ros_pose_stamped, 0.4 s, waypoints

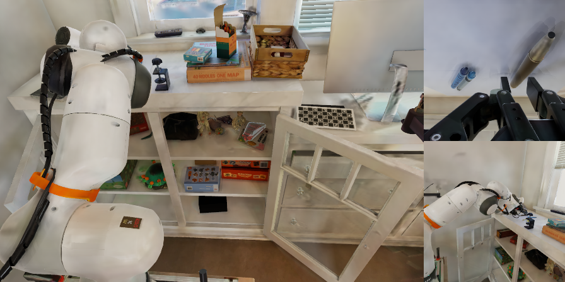R 866 312 407, 78 -5 -62, 7 100 0, 27. Camera -186 -253 853, 76 12 -64, 10 -99 -7
pose: {position: {x: 0.8658, y: 0.3121, z: 0.4072}, orientation: {x: 0.030, y: 0.899, z: -0.016, w: 0.437}}
gripper: {position: 0.0266}

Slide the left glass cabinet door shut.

pose: {position: {x: 0.8487, y: 0.3133, z: 0.4395}, orientation: {x: 0.029, y: 0.900, z: -0.015, w: 0.435}}
gripper: {position: 0.0241}
